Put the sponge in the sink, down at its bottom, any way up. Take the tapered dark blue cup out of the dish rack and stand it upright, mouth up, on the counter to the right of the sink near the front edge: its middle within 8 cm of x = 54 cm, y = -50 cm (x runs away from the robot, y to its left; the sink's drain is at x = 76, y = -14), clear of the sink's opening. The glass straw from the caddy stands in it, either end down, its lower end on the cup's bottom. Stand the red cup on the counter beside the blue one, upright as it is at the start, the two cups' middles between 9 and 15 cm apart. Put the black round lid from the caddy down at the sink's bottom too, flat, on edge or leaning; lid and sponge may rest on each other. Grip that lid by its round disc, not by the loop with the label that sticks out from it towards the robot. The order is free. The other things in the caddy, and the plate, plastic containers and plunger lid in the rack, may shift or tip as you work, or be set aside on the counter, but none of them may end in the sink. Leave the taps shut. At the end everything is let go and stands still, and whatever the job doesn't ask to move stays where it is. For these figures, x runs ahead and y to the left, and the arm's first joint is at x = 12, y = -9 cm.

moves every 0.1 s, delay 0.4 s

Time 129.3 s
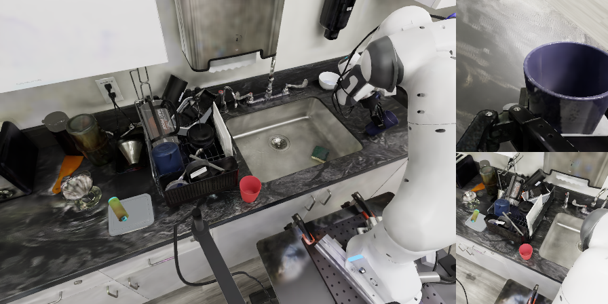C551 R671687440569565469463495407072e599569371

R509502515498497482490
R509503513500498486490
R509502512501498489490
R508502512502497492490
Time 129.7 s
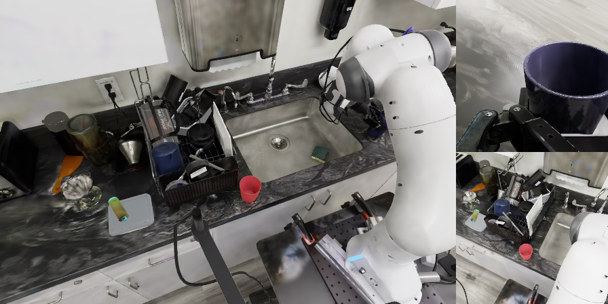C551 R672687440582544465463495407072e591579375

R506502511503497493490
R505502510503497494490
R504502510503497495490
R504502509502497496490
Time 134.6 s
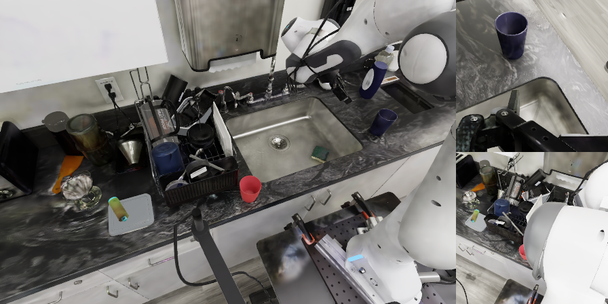C551 R611642431574567490491495401088e593542336

R459496477499499508500
R454495476499499509500
R462496479499499507500
R460495479499499507500
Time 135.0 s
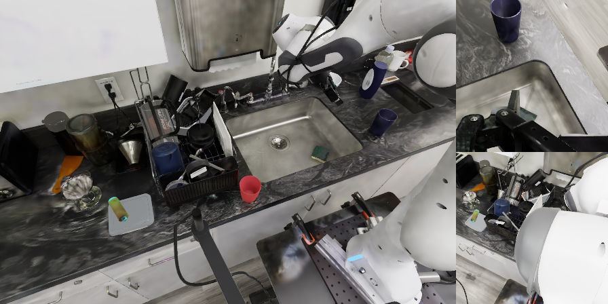C551 R600640426571570492494494400088e594540332

R459495478499499508500
R454494476499498508500
R462495480499499507500
R460494479499499507500
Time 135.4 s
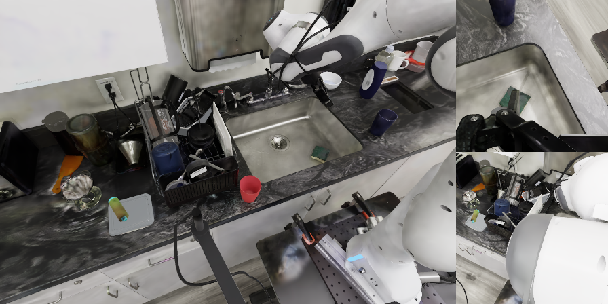C551 R588638421567574494497495400088e595539329

R459494479499499508500
R454494477499499508500
R461494481499499507500
R459493481499499507500
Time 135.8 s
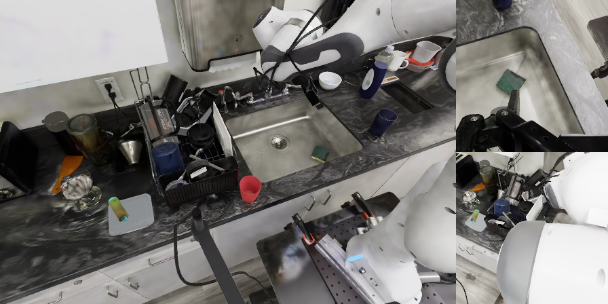C551 R578636416564576496500495400088e595538326

R457492481498499507500
R452491479498498508500
R459492483498499507500
R457492483498499507500
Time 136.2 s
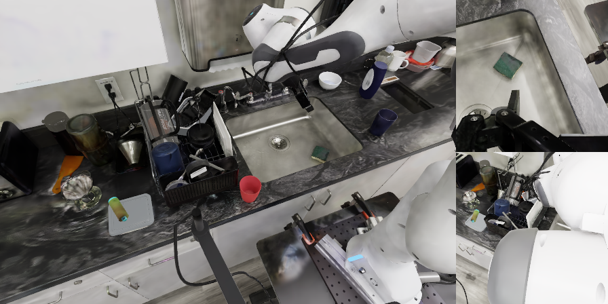C551 R568634411561580499503496400088e595537324

R456491483498499507500
R451490481498499507500
R458492484498499506500
R456492483498499506500
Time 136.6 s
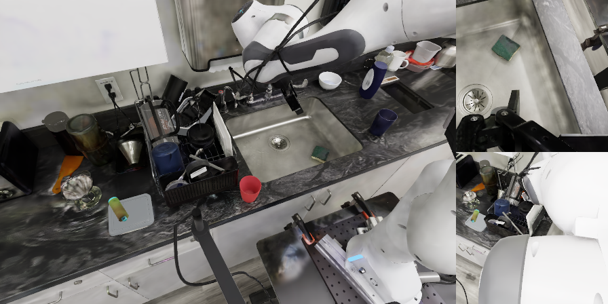C551 R557632406556583500506496400088e595537322

R455492482498499507500
R450491481498498507500
R457492484498499506500
R456492484498499506500
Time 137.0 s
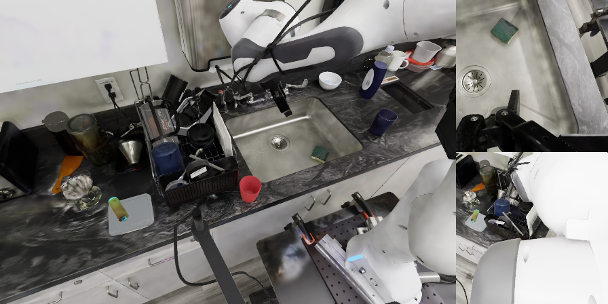C551 R547630401552585502509497400088e594537320

R454493483497499506500
R449493481497499506500
R455496485497499505500
R453497484497499505500
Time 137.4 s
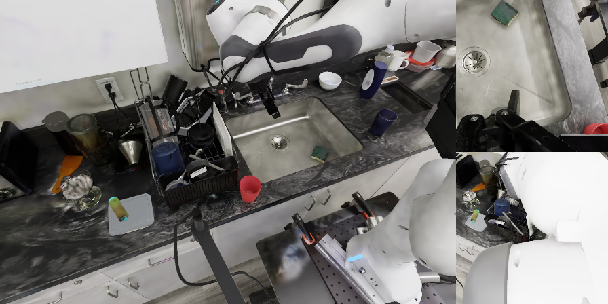C551 R536627396548588504512499401088e593537319

R451498484497499505500
R447497481497499505500
R454498485497499504500
R453499483497499504500
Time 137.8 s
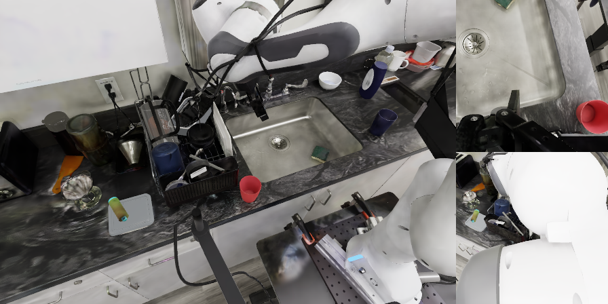C551 R526625391543590506514499401088e591537319

R451500483497499504500
R446500480497499504500
R454500483497500504500
R452501482497500503500
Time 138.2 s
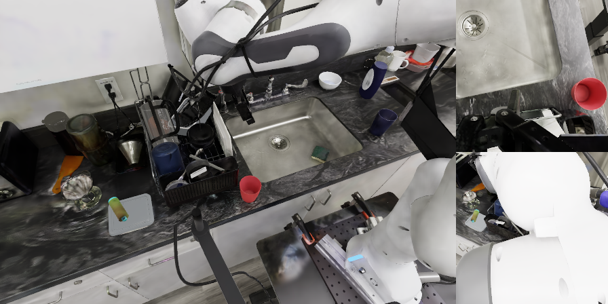C551 R514624385540592507517500401088e587539319

R451502481497500503500
R446503479497500503500
R453503482497500503500
R452504481497500503500
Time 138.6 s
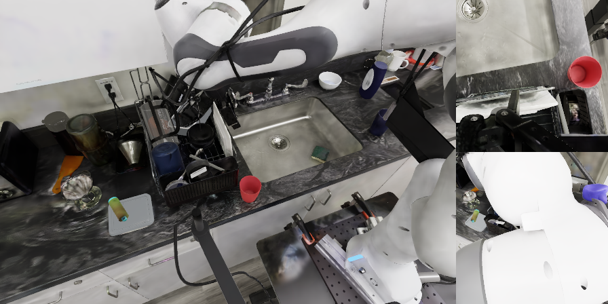C551 R503623380537593508518501402088e582540319

R451505481496500503500
R448505479496500503500
R454505482496500502500
R456505483497500502500
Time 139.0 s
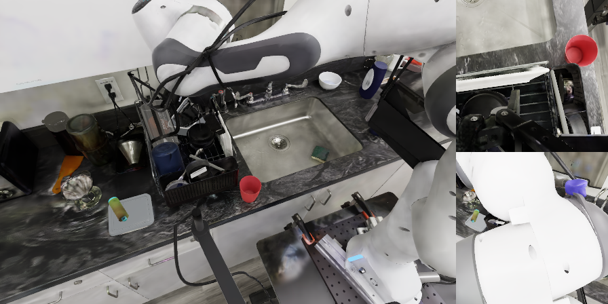C551 R492624374534593509519502402088e577543320

R460505485497500502500
R463504486497500502500
R467504487496500502500
R471503488496500501500
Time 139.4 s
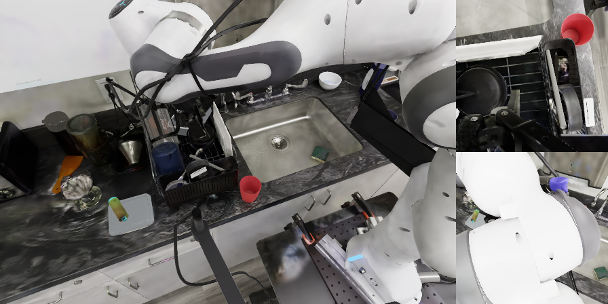C551 R483624370533594509520502402088e572546320

R474503490496500501500
R476503491496500501500
R477504491496500502500
R478504491496501502500
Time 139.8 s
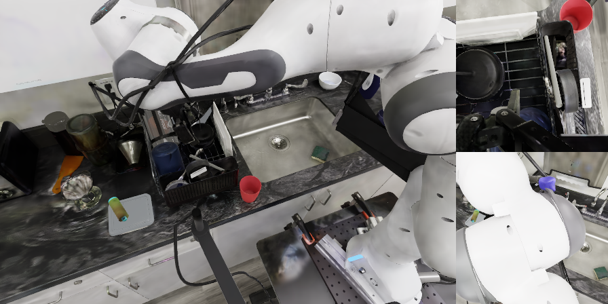C551 R477625367532594510521503402088e567548321

R478504490497501502500
R480503491497501501500
R483503492497500501500
R485503494496500501500
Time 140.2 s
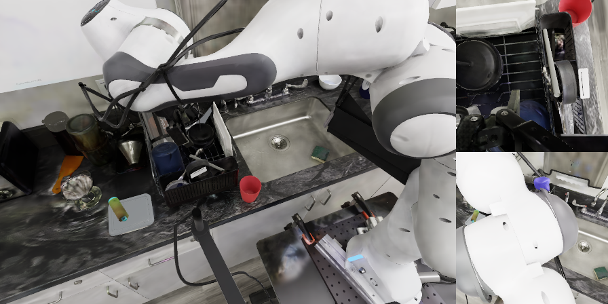C551 R474625366532594509521503402088e565550321

R487503495496500501500
R488503496496500501500
R488503496496500501500
R489503497497500501500
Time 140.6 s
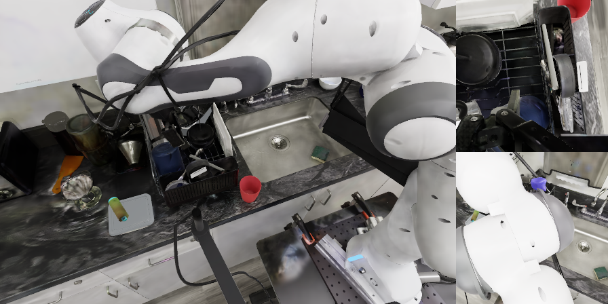C551 R472625365532594510521503402088e563552321

R492501499
R495500500
R498499500
R501498501
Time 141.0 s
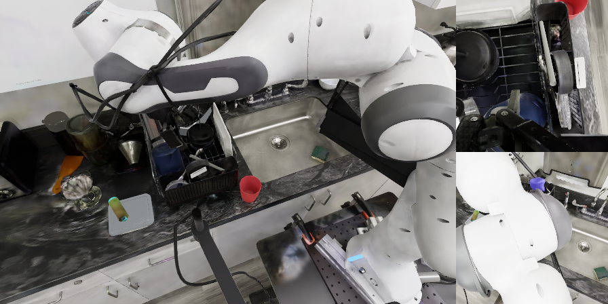C551 R470626363531595507520501402088e562553321

R502498501
R502499501
R503500500
R503500500
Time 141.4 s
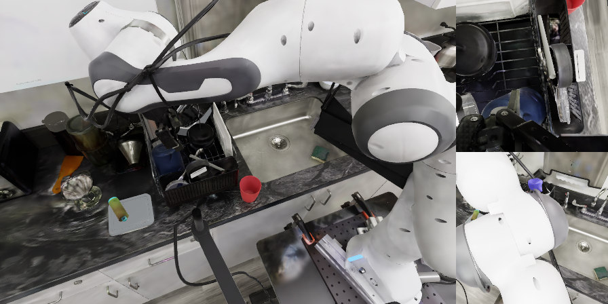C551 R468626363531595506520500402088e560554322

R503500500
R502500500
R502500500
R502500499
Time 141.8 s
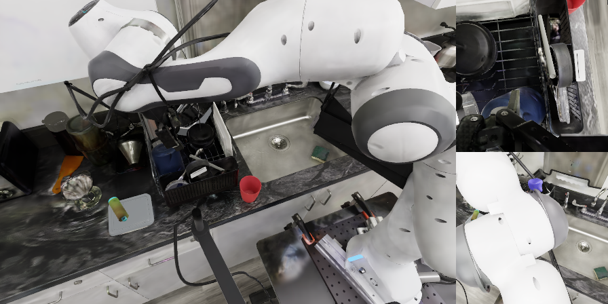C551 R468626364531595506521500402088e560554322

R502500499
R502500499
R502500499
R502500499
R502500499
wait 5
R498501501
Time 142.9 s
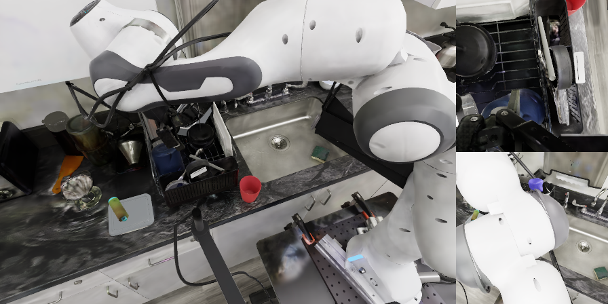C551 R469626363531595506521500402088e561554322

R501515502500498501460
R505529503500497501460
R508539503500496501460
R509534503501496500460
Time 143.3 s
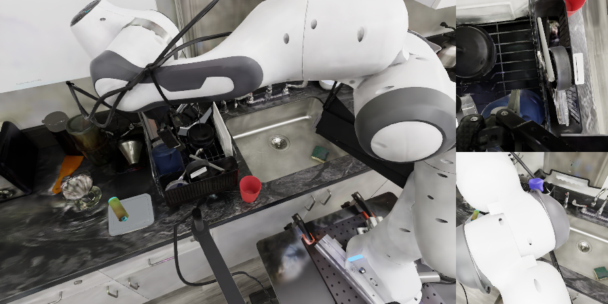C551 R469626363531595506521500402088e561553322

R510529504501496500460
R509523504501496500469
R508519505501496501479
R507517506502497501489
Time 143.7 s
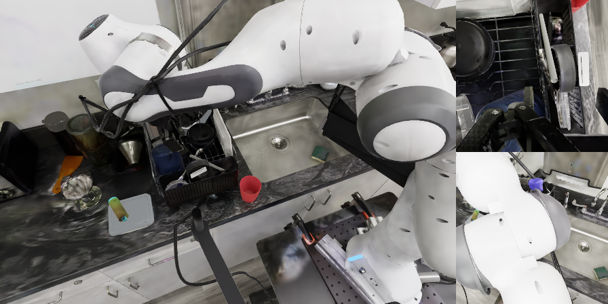C551 R470635363531595506523499403055e562553321

R506514506502497500500
R506511507502497500500
R504510507502497500500
R504509508502497500500
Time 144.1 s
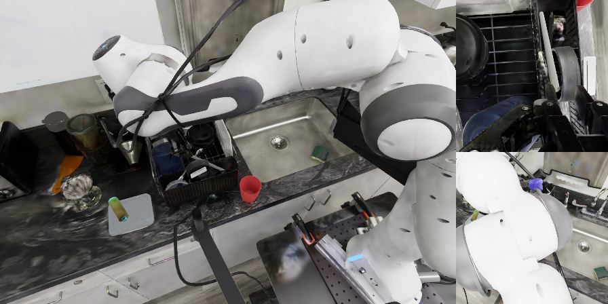C551 R472642363530595507525499403023e563552321

R503508508502497500500
R503508508502497500500
R502505508503498500500
R501503508503498500500
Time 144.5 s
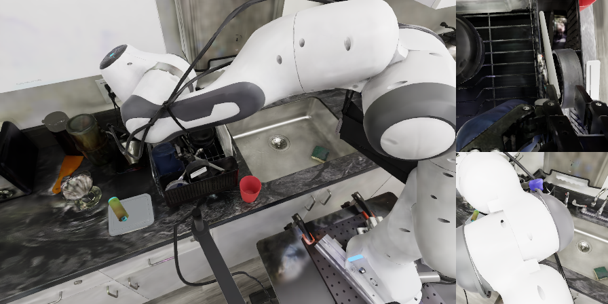C551 R473645363530595506527498404023e563552321

R501500508503498500500
R500499507503498501500
R500499507503498501500
R501499507503498500500
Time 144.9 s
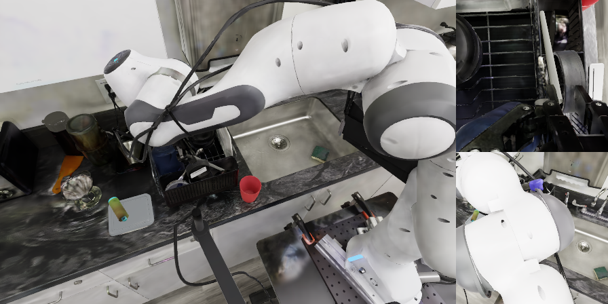C551 R474648363531595506527498404023e563552321

R501499506
R500499504
hold
hold
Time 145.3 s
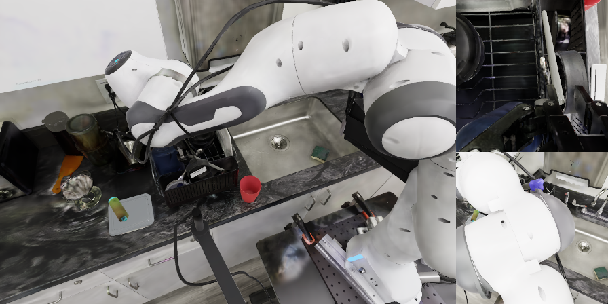C551 R474648364530595508528499404023e564551321

hold
hold
R499500500499500500476
R499500500499500500476
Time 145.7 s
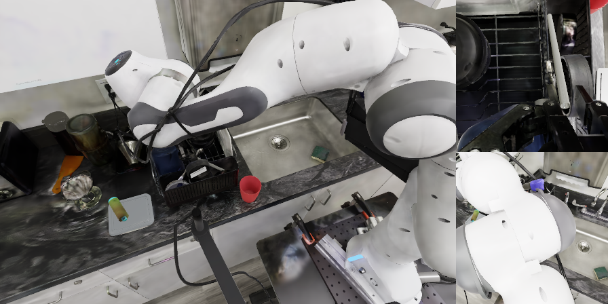C551 R474647365530595510529501404023e564551321

R499500500500501500480
R499500499500501500490
R499500499500501500491
R499500499500501500491
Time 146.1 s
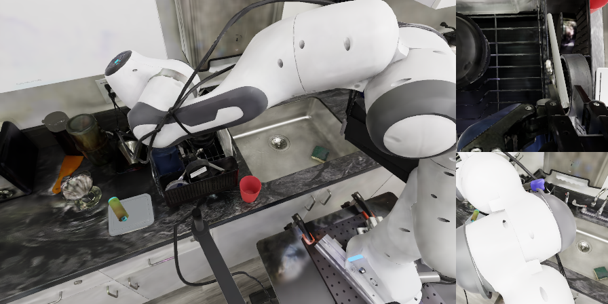C551 R474647365530595510529500404010e564551321

R499500499500501500491
hold
hold
hold
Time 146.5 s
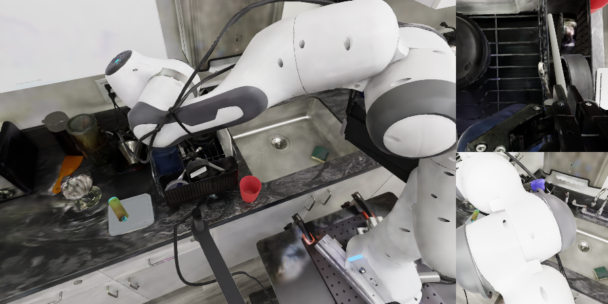C551 R474647365530595509529500404009e564551321

hold
R488483496
R478466493
R479444493
R483431494
R499427501
R513427506498501500491
R527445512498501501491
R538461516497501501491
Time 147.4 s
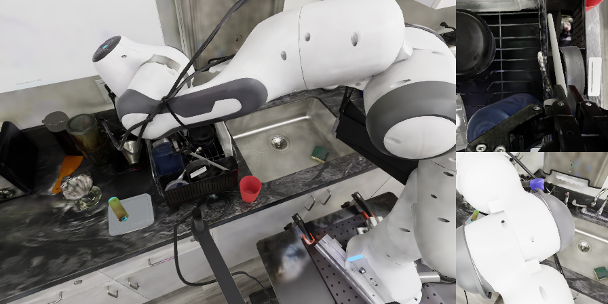C551 R470632364529595510529502404009e564551321

R545475518497501501491
R541487512497500501491
R544496510496501501491
R545501509496501503491
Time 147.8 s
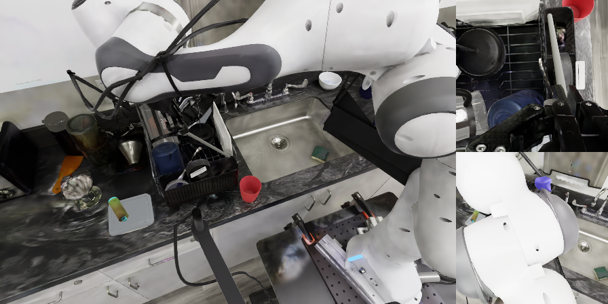C551 R473615367527596511526503404009e568548320

R548503512496501504491
R542504510497500504491
R544504510497500505491
R545504509497500505491
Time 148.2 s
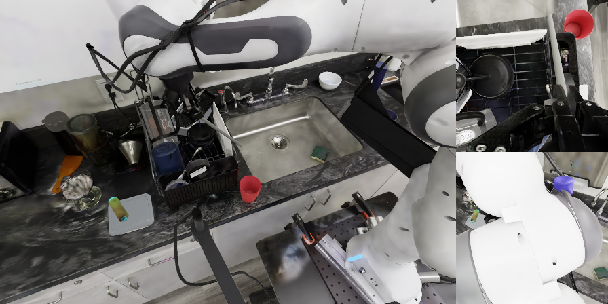C551 R486611373527596509523502403009e577543320

R548505511497501506491
R542504508497500505491
R543504509497500506491
R543504509497500506491
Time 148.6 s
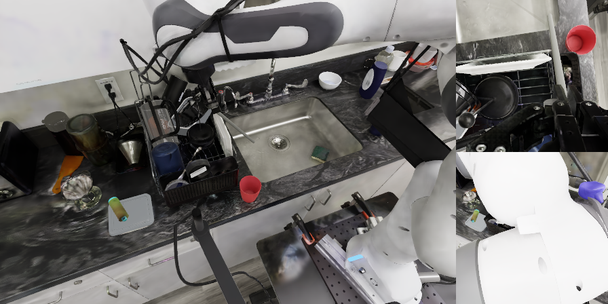C551 R497611379525597508520503402009e586539318

R546505511497501506491
R539505508497500506491
R540505509497500506491
R541505509497500506491
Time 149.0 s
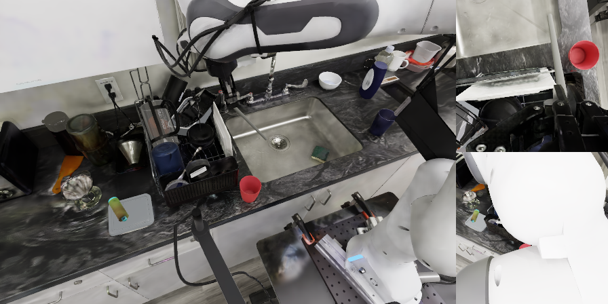C551 R508611383522597507518503402009e594536316

R545505511497501506491
R538505509497500505491
R539505509497500506491
R539505510498499506491
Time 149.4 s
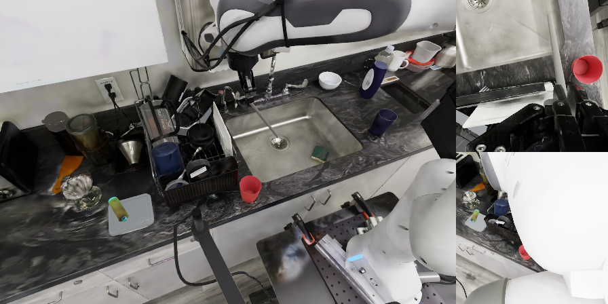C551 R521611389519598506515503401009e603534313

R543505512498500506491
R537505509498499505491
R538505510498499505491
R539505511499499504491
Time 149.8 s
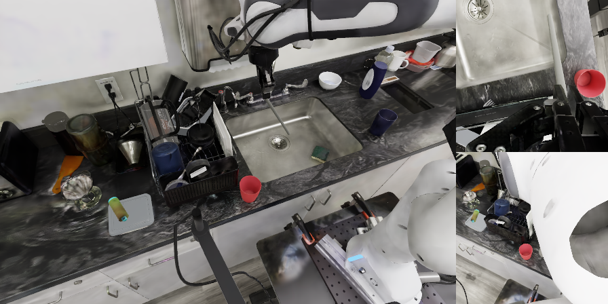C551 R532611394516599504512502401009e610534310

R543505514499499504491
R537505512499499504491
R539505513500498503491
R541505514500498503491
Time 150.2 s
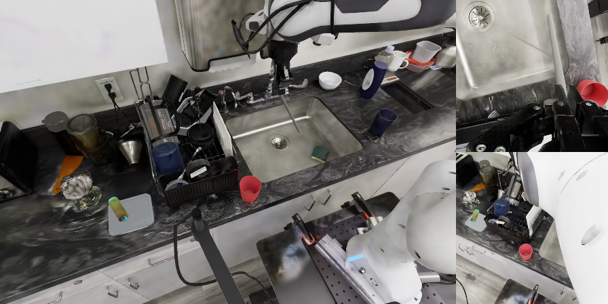C551 R542611397514599503511501401009e615534308

R545505516500498502491
R539505514
R540505515
R540505515501497502491
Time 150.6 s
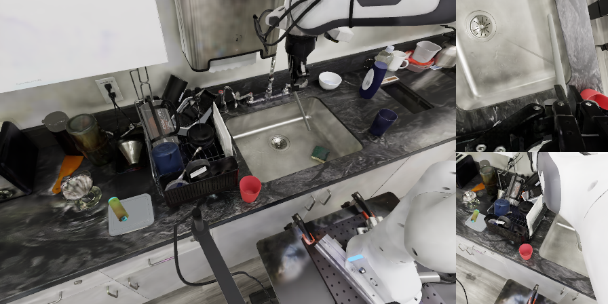C551 R553611402511599501509500400009e619534307

R544506517501498502491
R538506514501498502491
R540505514
R541505515501497501491
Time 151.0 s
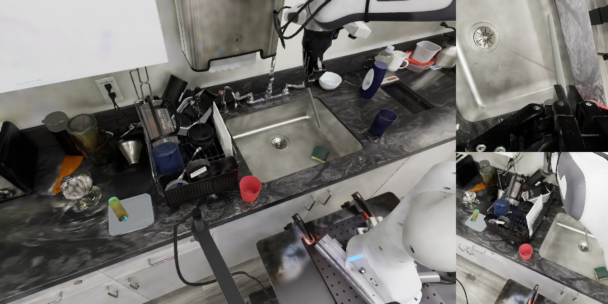C551 R566611407510600500508500400009e622534305

R545505517501497501491
R538505515
R539505515
R540505516500498501491
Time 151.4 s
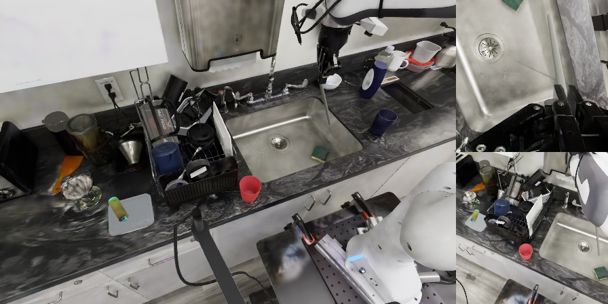C551 R576611411509600500507500400009e624534304

R544505518
R538504516
R539503518501498501491
R540502520
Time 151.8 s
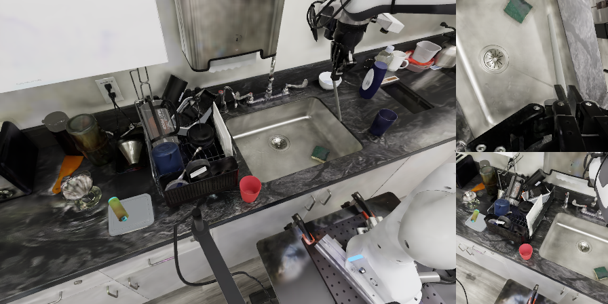C551 R587612416508600500506500400009e626535304

R544502523
R538502521
R540502523500498500491
R541503524
